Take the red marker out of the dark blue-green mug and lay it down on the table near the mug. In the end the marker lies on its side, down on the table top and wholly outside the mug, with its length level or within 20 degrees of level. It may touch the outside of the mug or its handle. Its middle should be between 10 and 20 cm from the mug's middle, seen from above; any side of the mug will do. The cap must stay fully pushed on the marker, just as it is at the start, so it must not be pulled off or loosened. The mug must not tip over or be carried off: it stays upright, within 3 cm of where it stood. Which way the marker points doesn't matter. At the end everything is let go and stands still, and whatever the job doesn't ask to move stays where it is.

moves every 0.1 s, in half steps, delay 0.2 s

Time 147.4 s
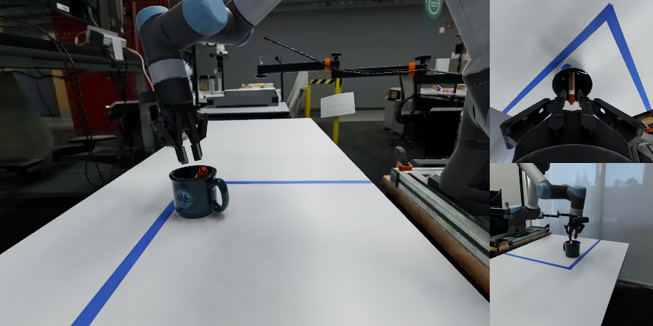C517 R466543399520596479572500570027

R509554488
R509546490
R506538491
R504526493
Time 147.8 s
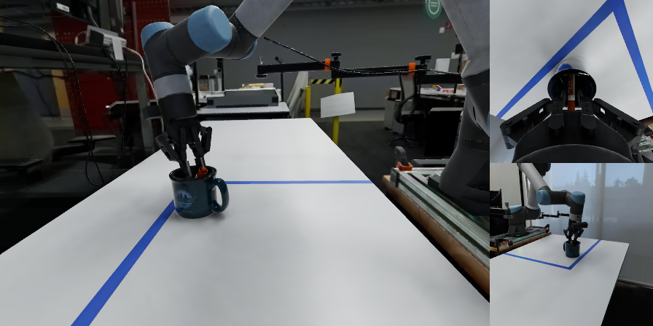C517 R468550398520596479572500570027

R501516496
R500508498500502500473
R499502498500502500473
R499500498500502500473
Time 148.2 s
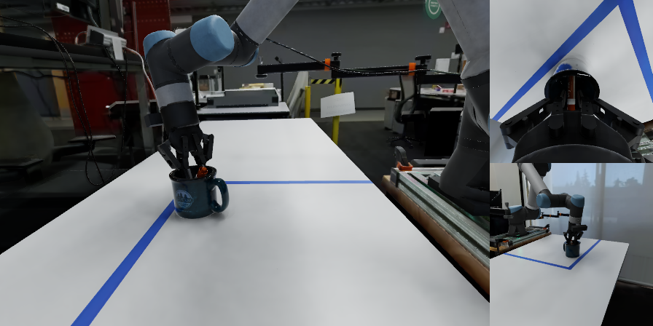C517 R468554397520596479572500570027

hold
R500500500500500500484
R500500500500500500484
R500486500500500500484
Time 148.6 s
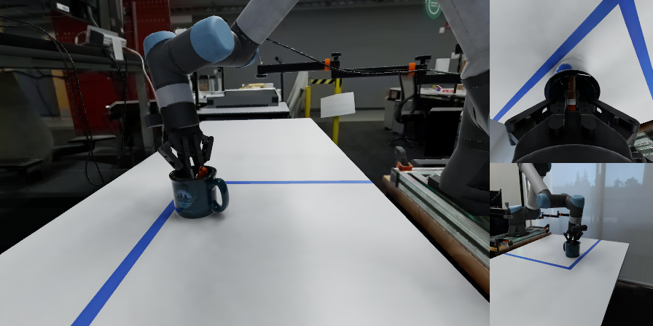C517 R468554397520596478572500569016

R500472498
R503446495
R504422493
R505392481507500506490
R508368469514500512490
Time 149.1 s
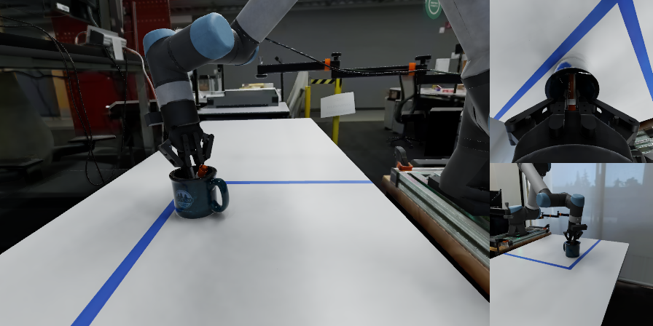C517 R469552397521595478572500569016

R509358432529500526490
R508356399542500539490
R504402361555500553490
R498448335565500563490
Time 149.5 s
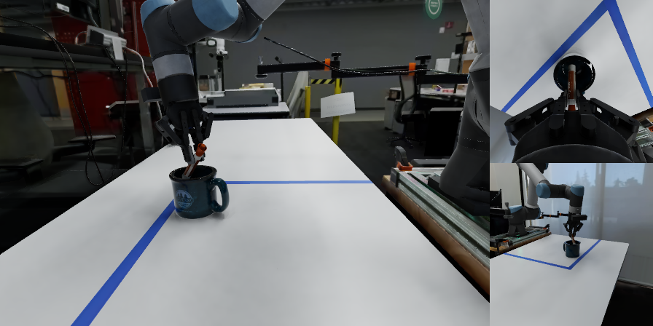C517 R469539393517597483572500569016

R491518335570500569490
R487574344571500571490
R488620375561500562490
R489652403551500554490
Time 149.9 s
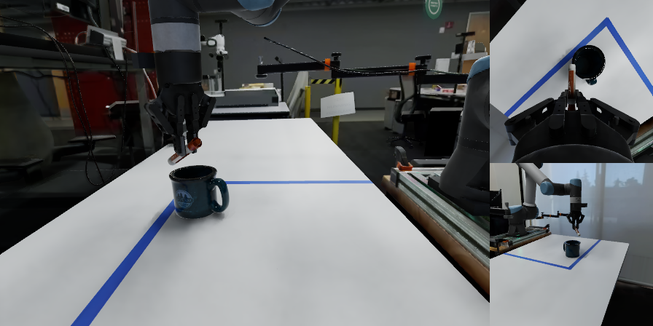C517 R469532375494599509572498569016

R495656435534500537490
R498652458521500524490
R502628476511500513490
R503608488506500508490
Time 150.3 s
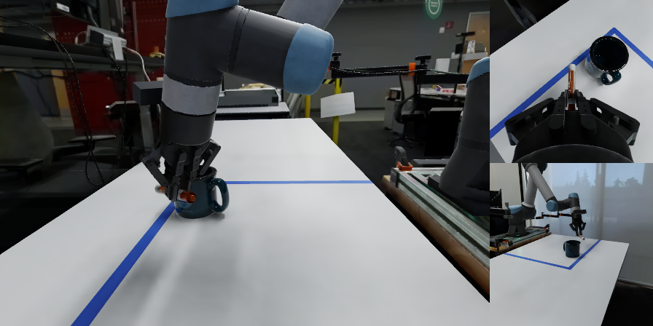C517 R467549362472591530572499569016

R501584494
R500566498
R500550500
R500538500
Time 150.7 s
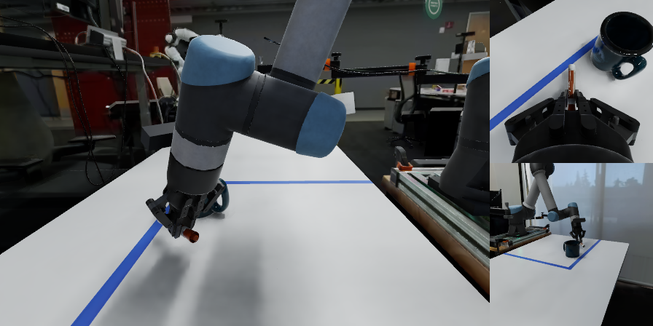C517 R467563360468589533572500569016

R500524500
R500514500
R500506500
hold
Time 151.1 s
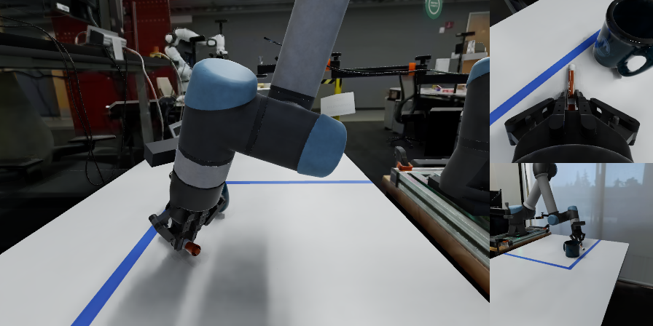C517 R467568360468588534572500569016

hold
hold
hold
hold
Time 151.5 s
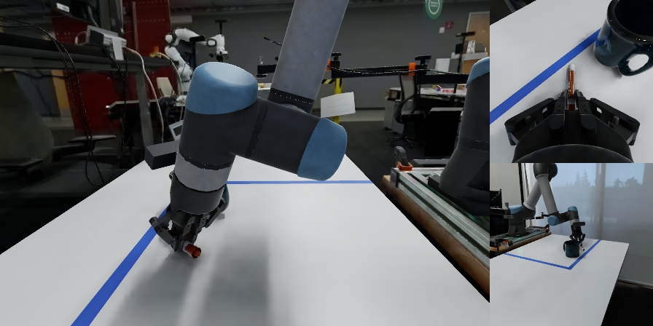C517 R467569360468588534572500569016

R500498500500500500524
R500498500500500500524
R500498500500500500524
R500498500500500500524
R500488500500500500540
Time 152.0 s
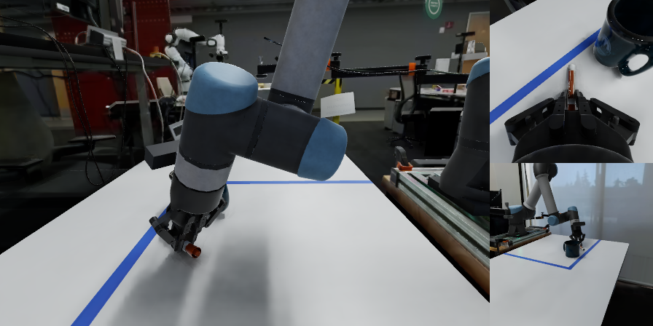C517 R467569360468588534572500569020

R500476498500500500540
R506446493500500500540
R509418490500500500540
R516390483500500500532
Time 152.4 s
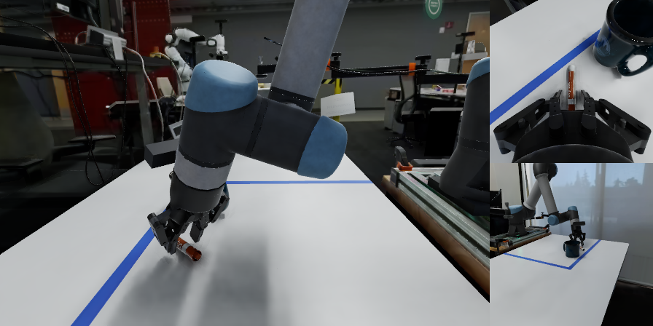C517 R467568359468588534572500569047

R519370480500500500518
R522372479500500500505
R522380479500500500505
R519406482
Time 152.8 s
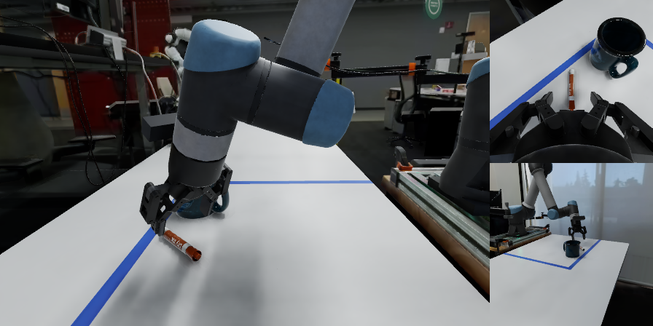C517 R469556358468588534572500569082

R516428485
R511454490
R506472493
R503484497
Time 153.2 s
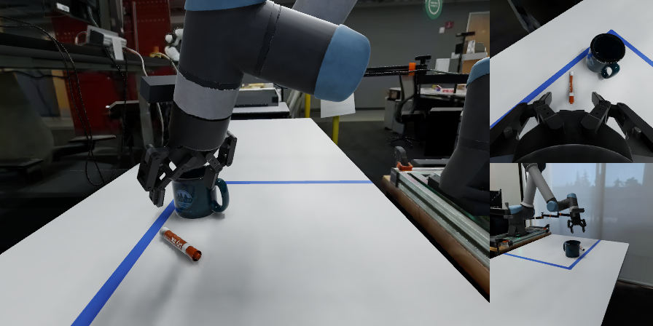C517 R471544356468588534572500569085

R500490498
R498494500
R498496500
hold
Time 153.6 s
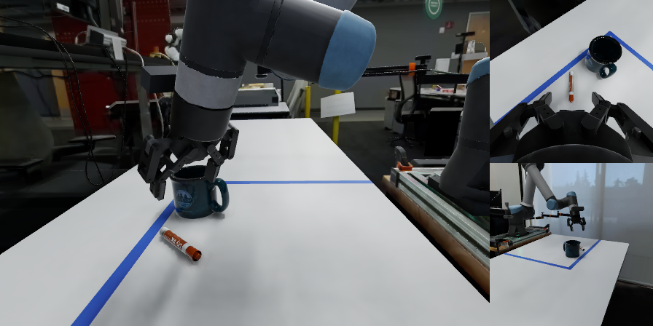C517 R472542355468588534572500569085

hold
hold
hold
hold
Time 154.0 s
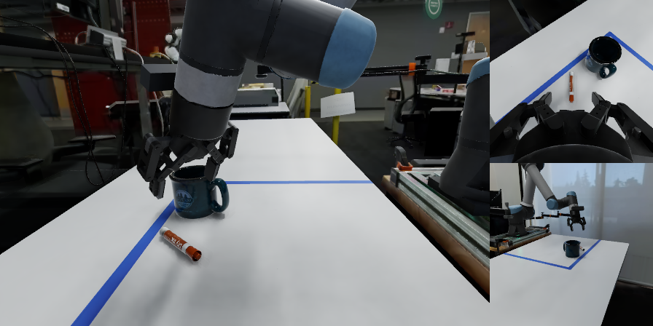C517 R472541355468588534572500569085

hold
hold
hold
hold
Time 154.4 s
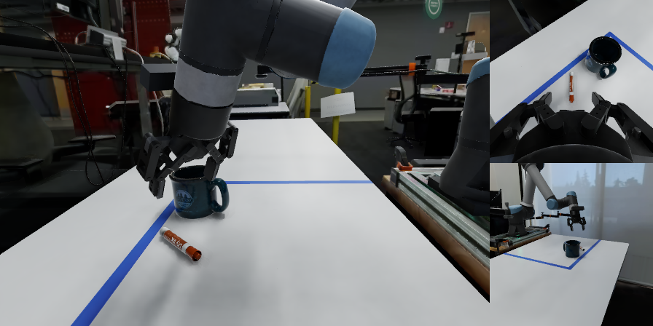C517 R472541355468588534572500569085

hold
hold
hold
hold
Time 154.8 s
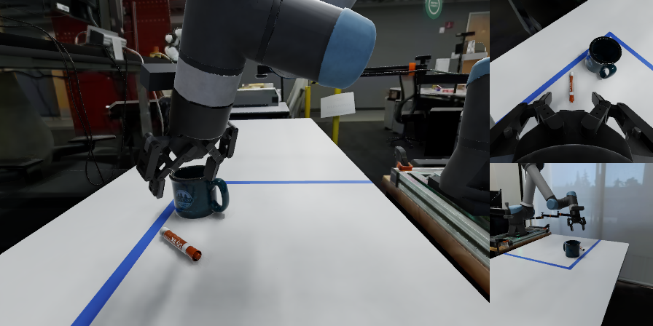C517 R472541355468588534572500569085

hold
hold
hold
hold
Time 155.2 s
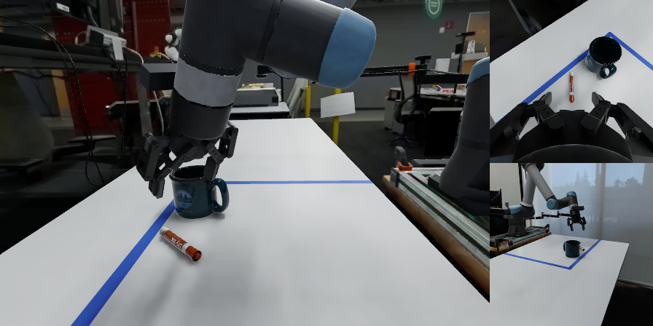C517 R472541355468588534572500569085

done
